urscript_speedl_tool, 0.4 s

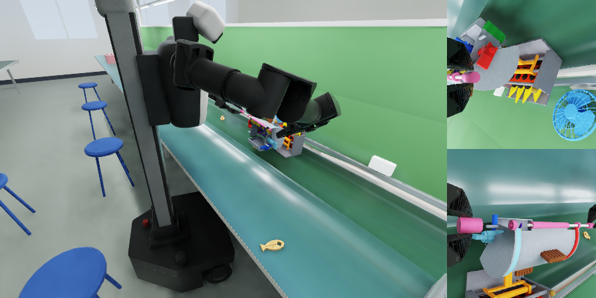R 270 451 873, -31 70 65, 90 0 43, 19. L 104 446 1203, 85 36 -38, 45 -87 20, 15. Camera 647, 0 51 86, 100 0 0

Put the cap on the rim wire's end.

speedl(in_tool([0.000, 0.000, 0.000, 0.00, 0.00, 0.00]), a=5) # right
rq_move(237) # right
speedl(in_tool([-0.017, 0.001, 0.015, 0.00, 0.00, 0.00]), a=5) # left
rq_move(223) # left
